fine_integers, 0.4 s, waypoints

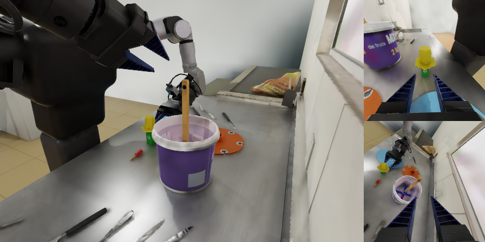R 422 -111 356, 21 84 -49, 79 15 60, 40. L 234 167 61, -9 -96 -26, -100 9 0, 49. Camera 666 -477 424, -42 81 -41, 89 46 0
42219,-11067,35612,-12650,-21500,-13941,3965,23373,16737,6126,13263,-14450,10155,4947

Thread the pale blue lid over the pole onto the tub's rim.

42124,-11363,36099,-12479,-21781,-13998,4048,23348,16714,6118,13268,-14447,10148,5006
